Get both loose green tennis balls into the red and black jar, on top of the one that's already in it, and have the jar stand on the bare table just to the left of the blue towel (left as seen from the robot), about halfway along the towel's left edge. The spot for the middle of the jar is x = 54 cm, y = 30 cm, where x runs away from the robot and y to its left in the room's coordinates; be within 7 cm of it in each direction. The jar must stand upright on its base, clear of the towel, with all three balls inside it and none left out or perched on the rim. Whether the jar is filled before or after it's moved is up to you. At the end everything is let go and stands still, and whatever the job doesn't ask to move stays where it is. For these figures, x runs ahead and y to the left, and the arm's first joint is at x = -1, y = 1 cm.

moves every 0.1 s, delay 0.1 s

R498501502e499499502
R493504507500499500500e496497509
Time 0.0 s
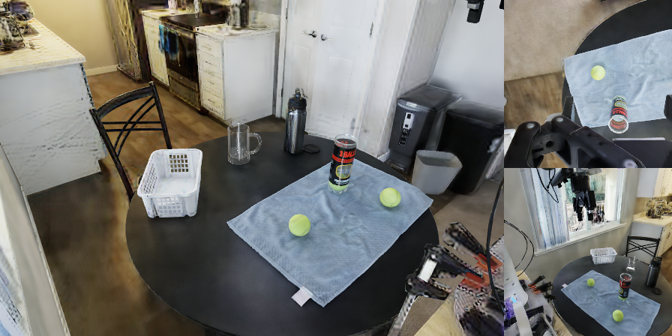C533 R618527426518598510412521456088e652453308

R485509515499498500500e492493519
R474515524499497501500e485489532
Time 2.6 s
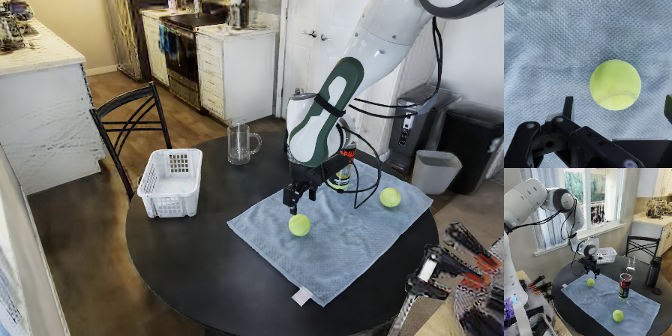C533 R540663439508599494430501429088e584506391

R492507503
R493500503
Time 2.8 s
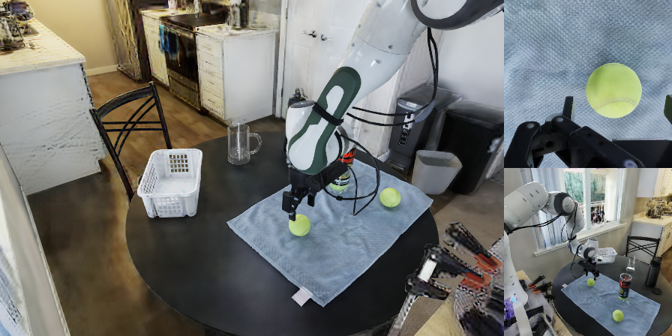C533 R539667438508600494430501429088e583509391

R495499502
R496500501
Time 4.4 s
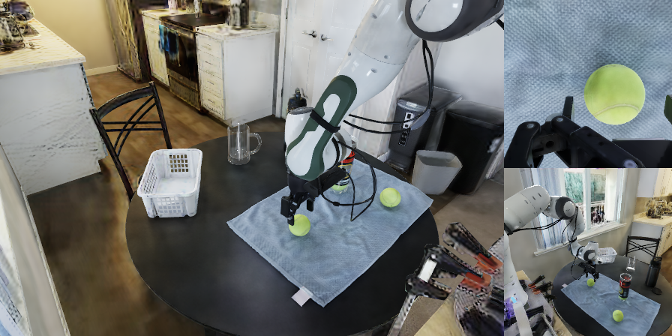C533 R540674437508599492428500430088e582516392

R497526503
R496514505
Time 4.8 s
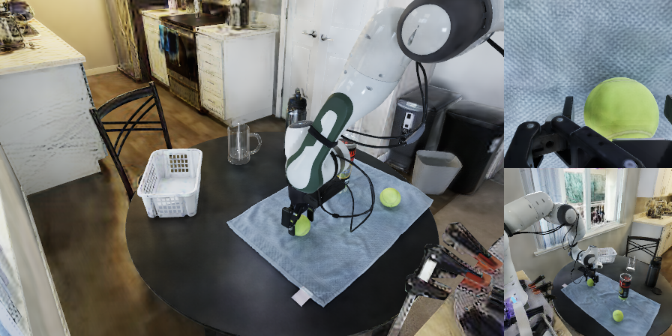C533 R540681437508599492428500430088e582522393

R496500504
R498500503
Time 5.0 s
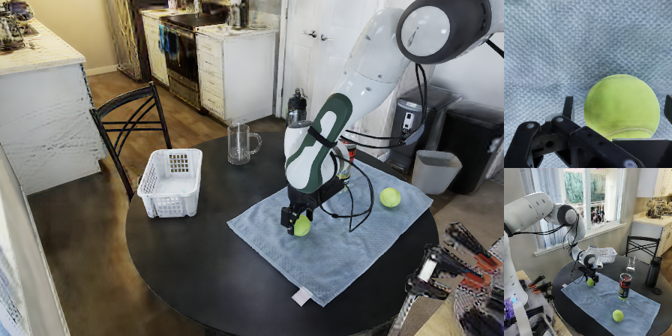C533 R540680437508599492428500430088e582522393

R498501502
R499501502501499501460
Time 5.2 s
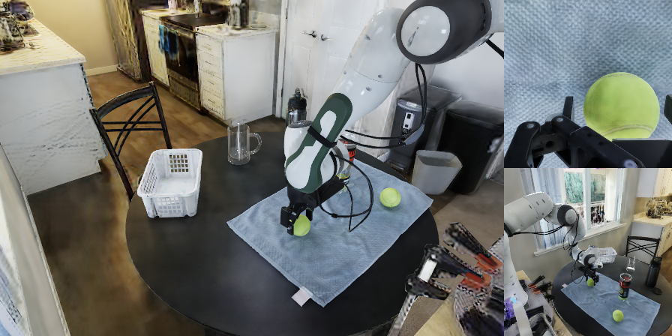C533 R539680438507599493428500430088e582522393

R500501501501499501460
R500501500500499501460
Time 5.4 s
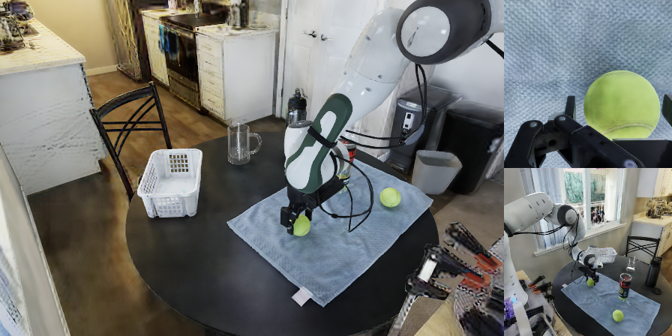C533 R539681438507600493428500430076e582522393

R500500500500499501460
R501500500500499500460
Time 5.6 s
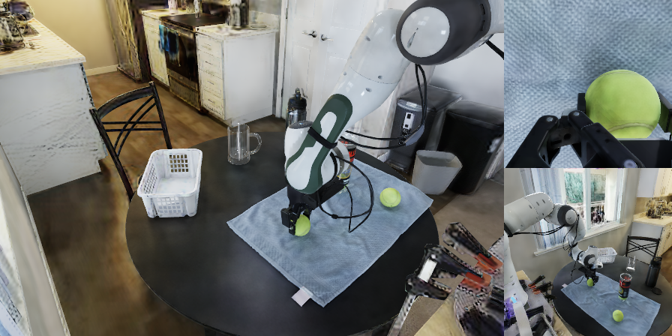C533 R539681438507600493428500430065e582522393

R501500499500499500460
R501500499500499500460
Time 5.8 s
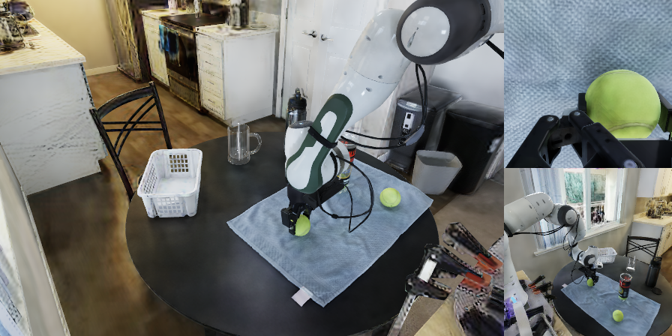C533 R539681438506600493428500430065e582522393

R501500499500499500460
hold
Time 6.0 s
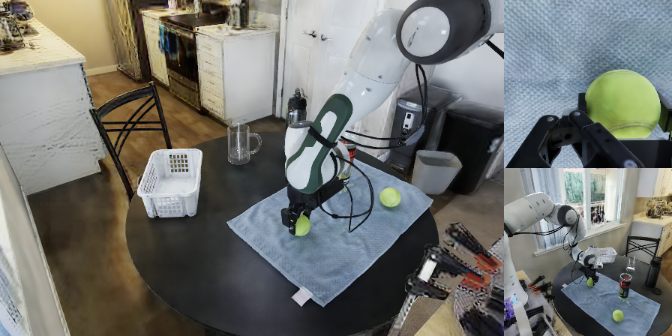C533 R539681438506600493429500430065e582522393

hold
hold
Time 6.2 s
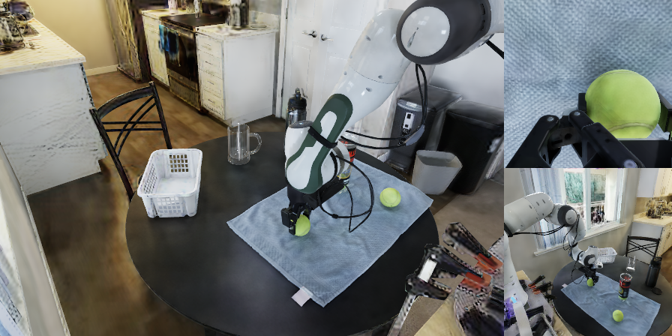C533 R539681438506600493429500430065e582522393

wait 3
R502487501500501500490
R503475503
R508456510501503500490
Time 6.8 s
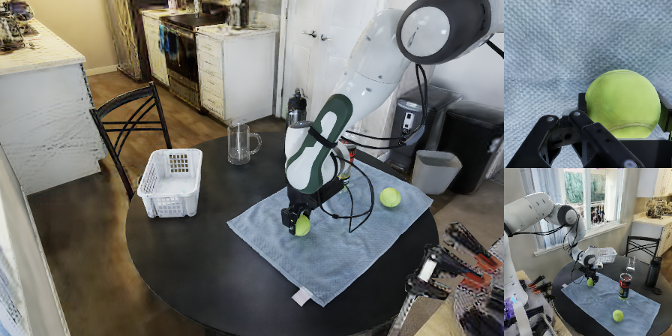C533 R539680438506600494429500430065e582521393

R512438517501505500490
R518426524501506500490
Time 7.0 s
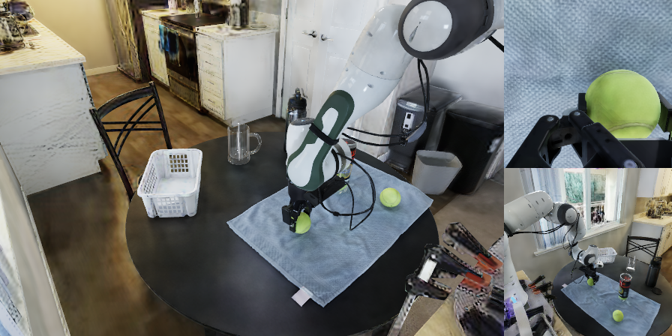C533 R539675441505600495428500431065e584517394

R525420528500507500490
R532421529500508499490
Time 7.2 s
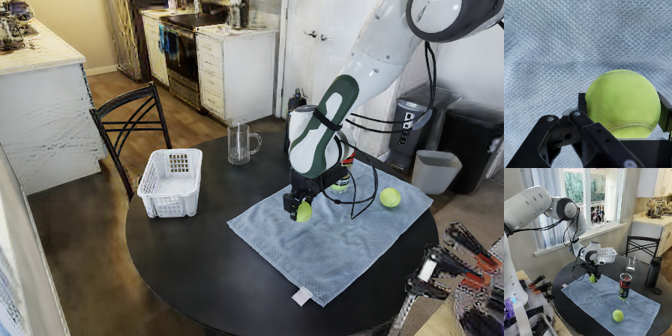C533 R541666446503600497426500433065e586510394

R536424529499509499490
R537429530499509499490
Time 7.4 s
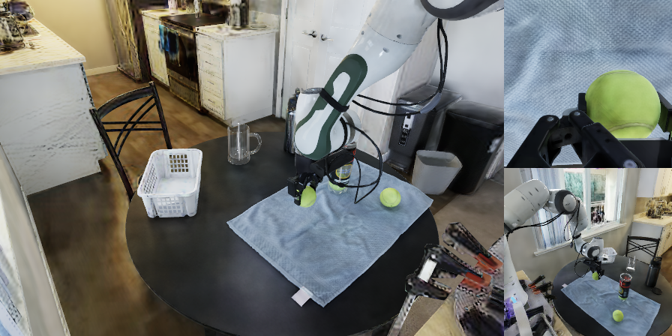C533 R544658451503600497424500435065e589505395

R537432530498509499490
R537436532498509499490
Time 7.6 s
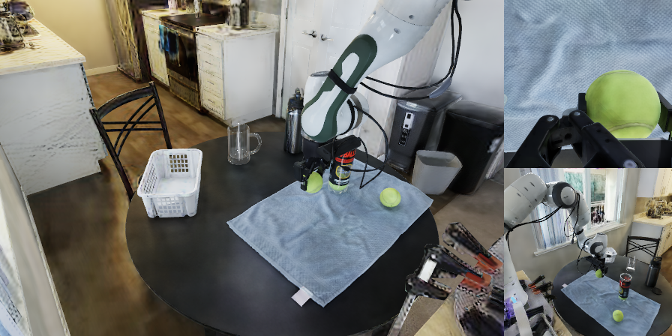C533 R550647459502600499421501439065e594497395

R536438533498509499490
R536441536499509500490
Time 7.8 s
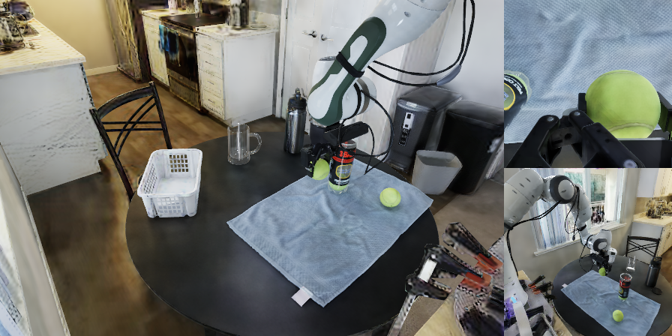C533 R556640465502600499418501443065e598492395

R536443537499509500490
R533451535499508500490
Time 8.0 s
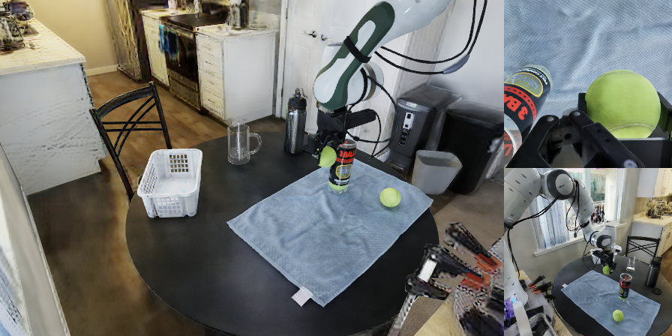C533 R561632471502600500416501446065e602488395

R529457532498507500490
R524463531498506501490
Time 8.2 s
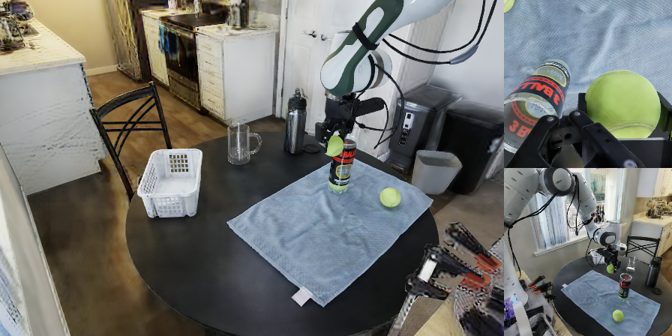C533 R567627477502600501414502449065e605486395

R522469532498505501490
R521474532498505501490
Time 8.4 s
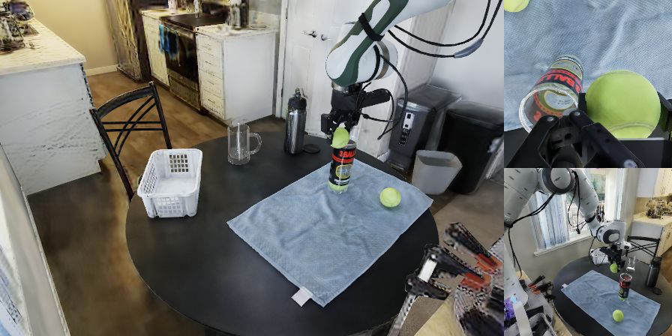C533 R571623482501600501413501451065e607485395

R519478530498504501490
R515481526498504500490
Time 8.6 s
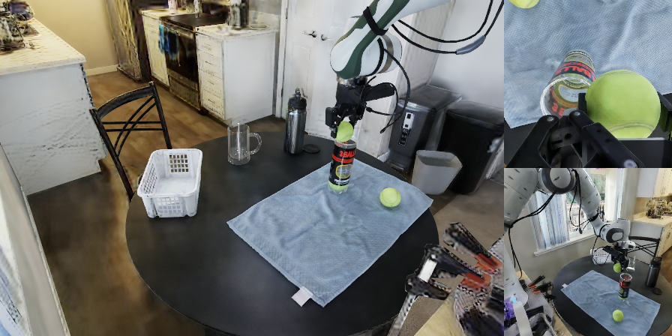C533 R575620486501600501412501453065e609485396

R510488523498503500490
R506494519498502500490
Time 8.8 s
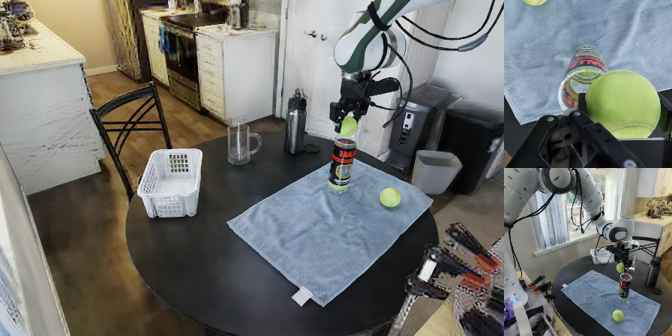C533 R578618490501600502411501454065e611485397

R503498517498502501490
R502500514497502501490
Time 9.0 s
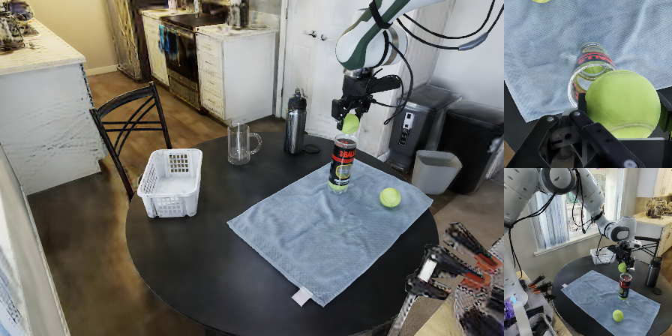C533 R579618492500600502411501455065e611486398

R502500513497502500490
R501499513
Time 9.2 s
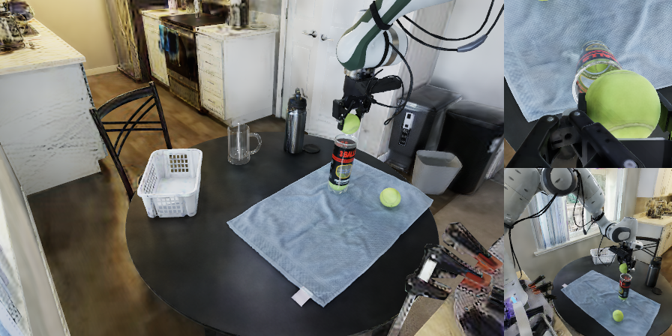C533 R581619493500600502411501455065e612487399

R500498513
R500498512
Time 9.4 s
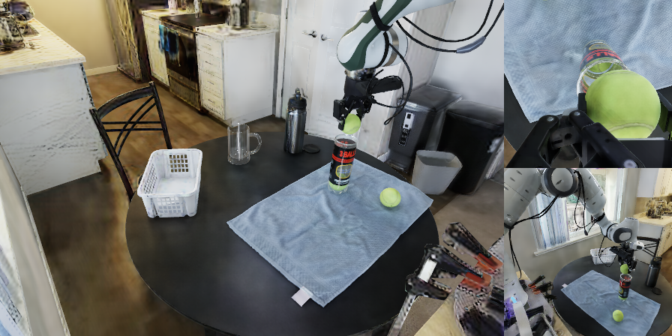C533 R581620494500600501410501456065e612488400

R500497510
R499496508
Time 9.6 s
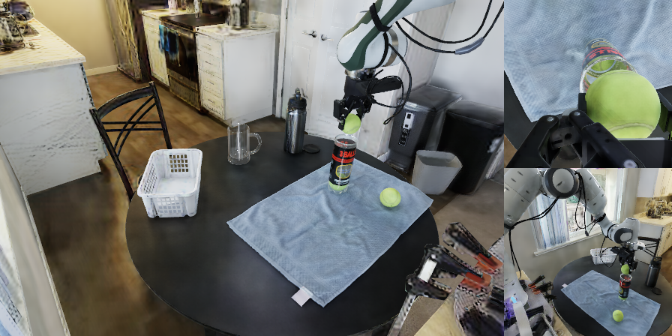C533 R582620496501600501410501456065e612489400

R498495506
R497495505
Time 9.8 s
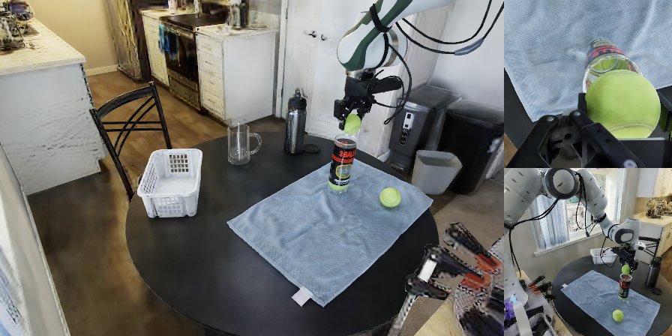C533 R582620496501600502410501456065e612489400

R496494504
R496494503
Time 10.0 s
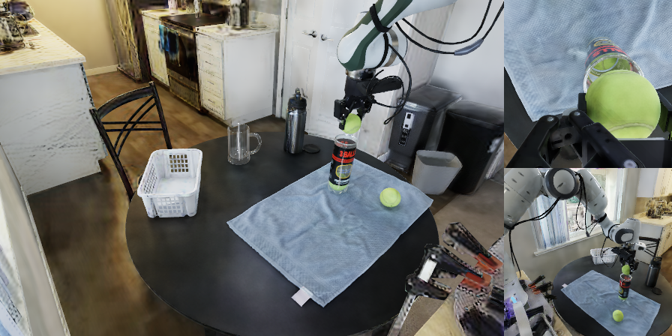C533 R582620496500600501410501456065e612490401

R497495503
R497497502
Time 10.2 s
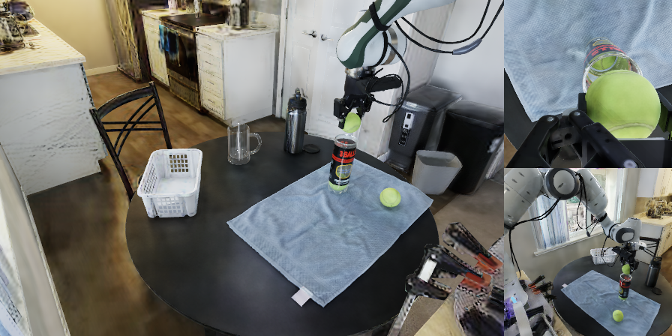C533 R582619497500600500410500456065e612490401

hold
hold
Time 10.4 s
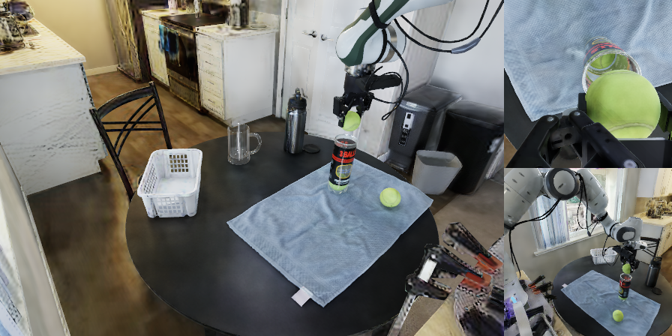C533 R581619497500600499410500456065e612490401

R500502499
hold
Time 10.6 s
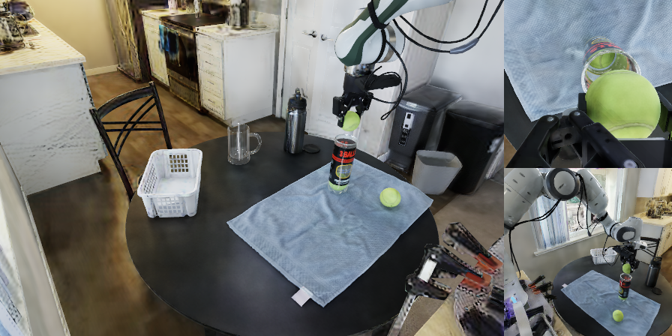C533 R581619497500600499410500456065e611491401

hold
hold
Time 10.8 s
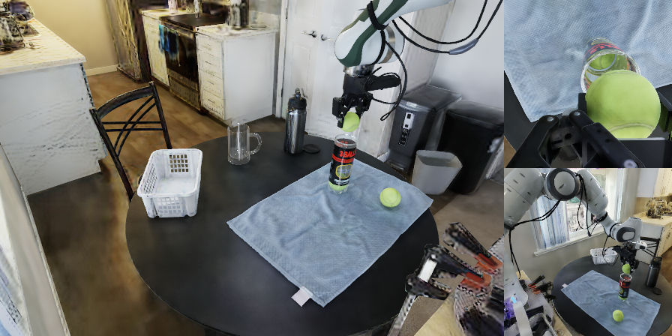C533 R581619497501600499410500456065e611491401

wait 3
R499509498
R499520497
R499527497
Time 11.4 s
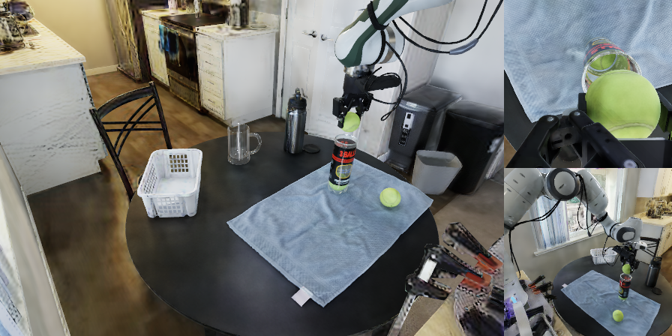C533 R582620497501600499410500456065e611491401

R499531498
R498526501
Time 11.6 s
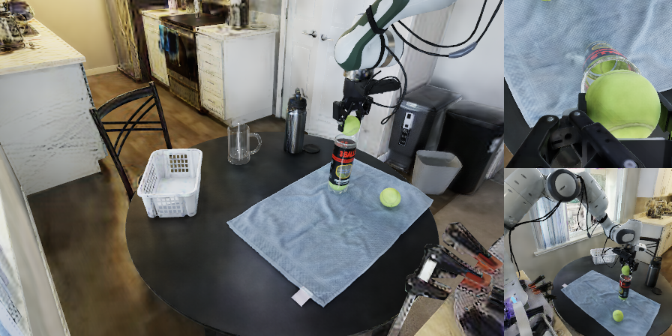C533 R582624495501600498410500456065e611493402

R497520503
R496511505
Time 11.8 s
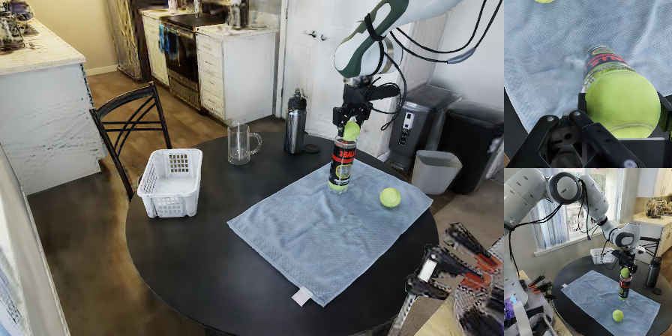C533 R582628495502600497410500456065e610495403

R496506505503500502490
R496503505503500502523
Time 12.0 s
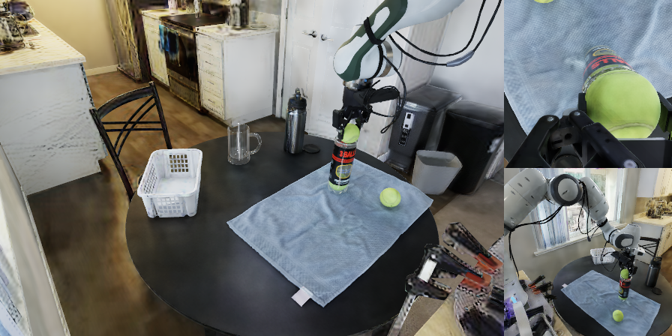C533 R582629495501600498410500456065e610496403

R496502504502500502523
R497502503502500501523
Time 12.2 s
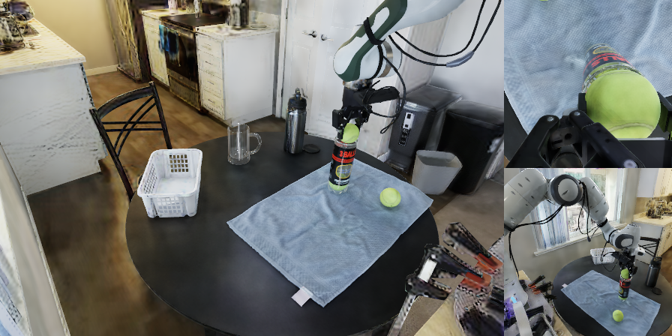C533 R582629495501600498410500457072e610496403

R497503503502500501516
R509497496501500501507
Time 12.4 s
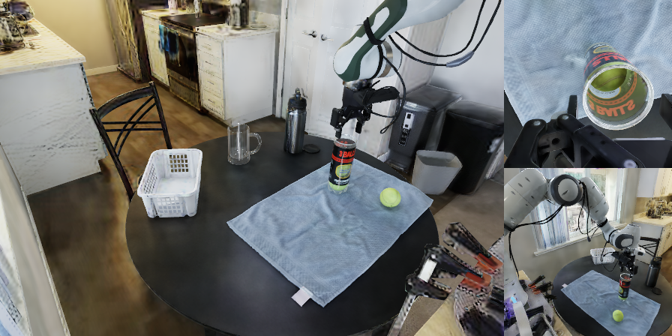C533 R582629496501600499410500457088e610496403

R522492489
R536490482498501500500
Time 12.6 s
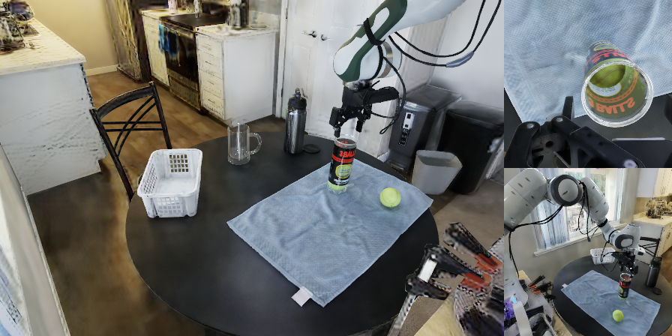C533 R583629496501600500410501456088e611495403

R546488476497501500500
R549486472497502500500
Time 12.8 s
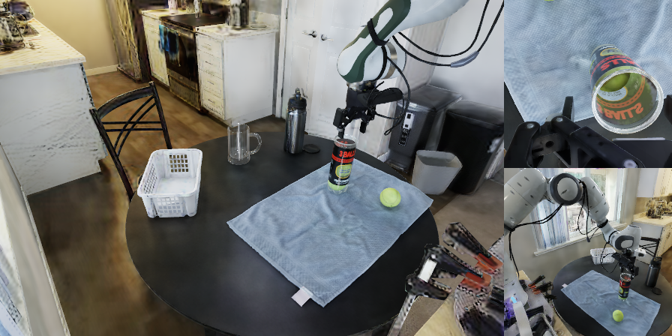C533 R588629495501600499410500457088e613494403

R549491470497502500500
R547498468497502500500
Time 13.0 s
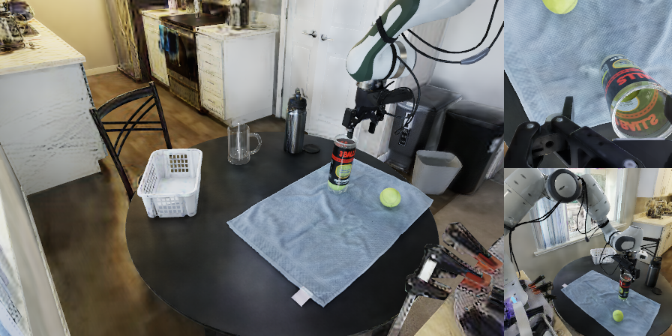C533 R595629493501600498409500458088e616491403

R546503468497501500500
R543512470
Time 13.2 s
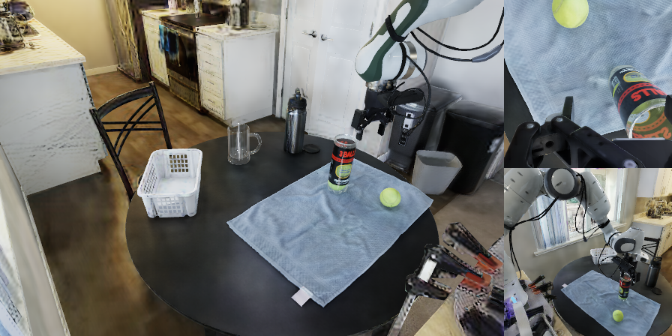C533 R600629490501600496409499459088e618489402

R540518472497501500500
R537522473497502500500
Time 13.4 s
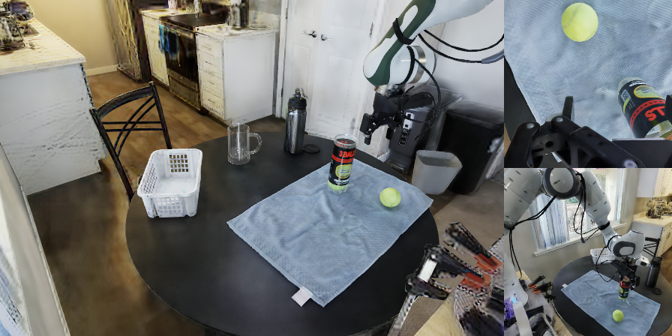C533 R607632487501600495409499459088e620489403

R532528476497502500500
R527535480
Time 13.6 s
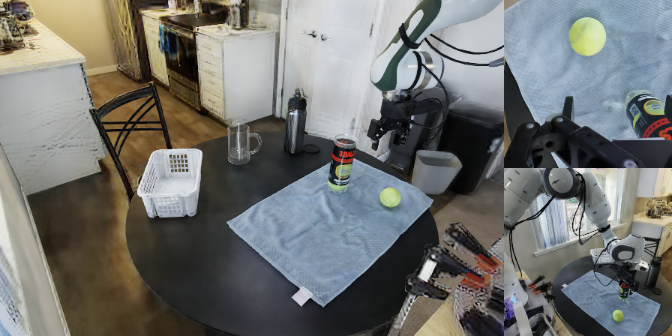C533 R612635484501600493408498460088e622489403

R524540483498501500500
R519544485498501500500
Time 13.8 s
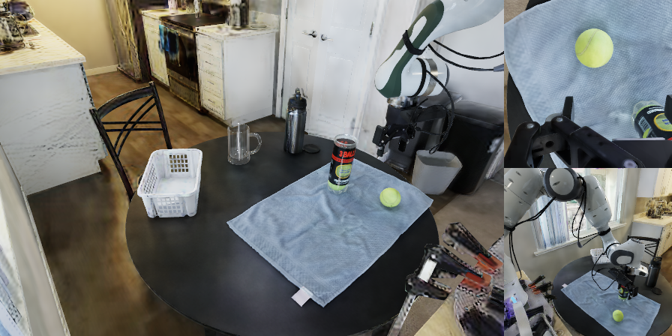C533 R617642481502600492408498461088e623492405

R515544487498501500500
R510540491498501501500
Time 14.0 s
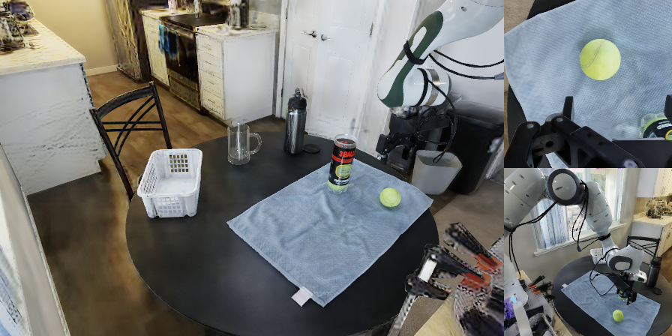C533 R620647478502600491408498461088e624494407

R507534496
R503528500499501501500
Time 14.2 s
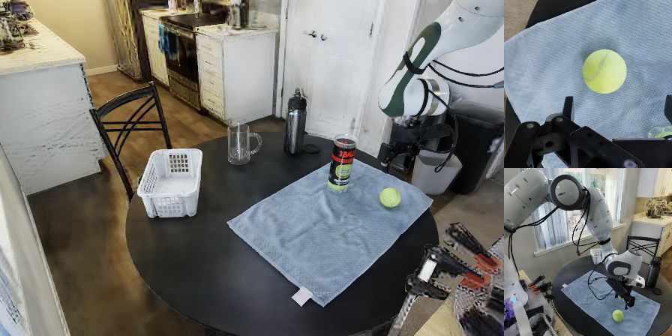C533 R621653476502599490408498462088e624498408

R502523502
R500519502
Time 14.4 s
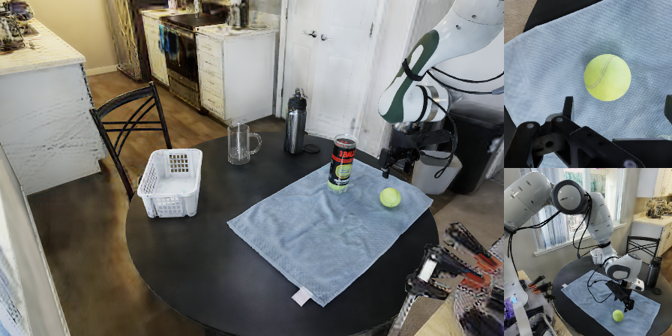C533 R622658475502599489407498462088e624502410

R500516502
R500513502
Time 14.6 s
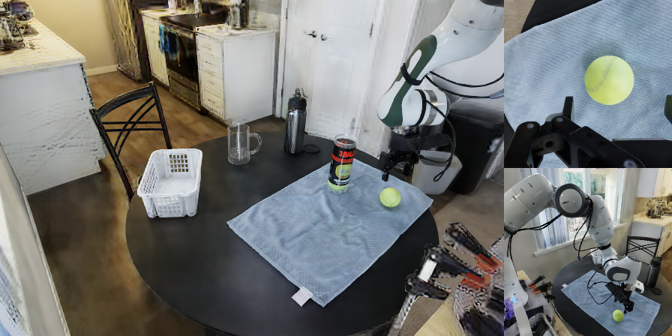C533 R622660475502599489407498462088e624504410

R500512502
R500511501
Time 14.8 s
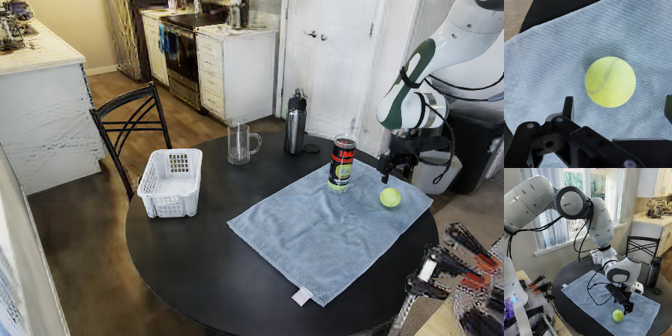C533 R623662475503599489407498462088e624505411

R500511501499501501500
R500509501
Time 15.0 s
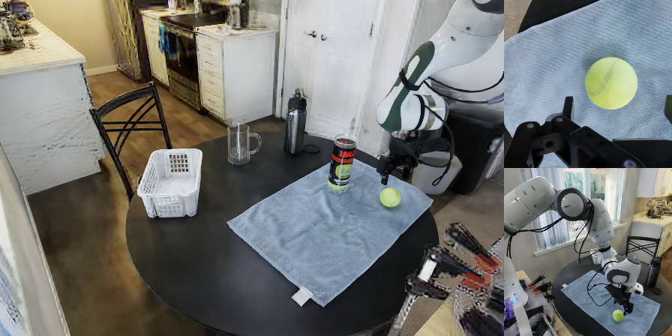C533 R623664475503599489407498462088e624507411

R500506502
R499504501
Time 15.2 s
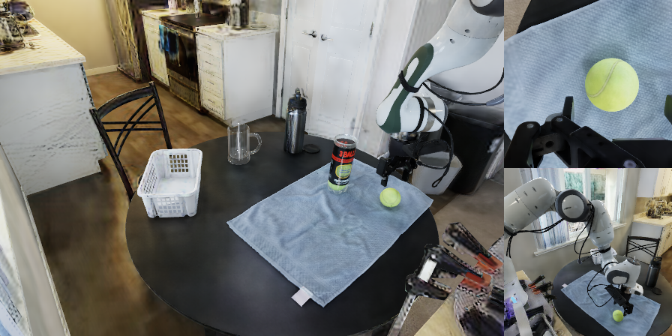C533 R623664475503599489407498462088e624507411

R499502501
hold
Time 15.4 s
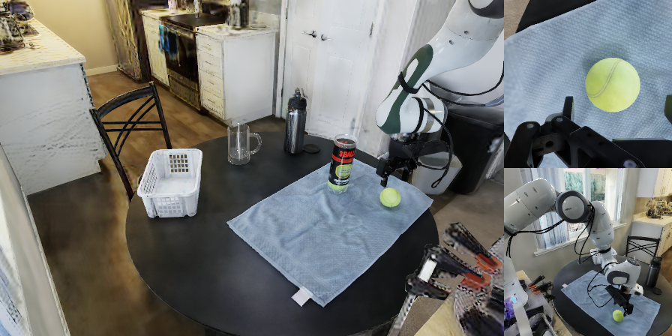C533 R623665475503599489407498462088e624508412

hold
hold
hold
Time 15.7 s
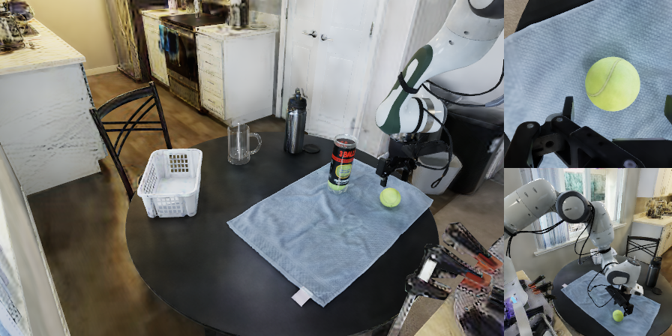C533 R622665476502599489407498462088e624508412

hold
hold
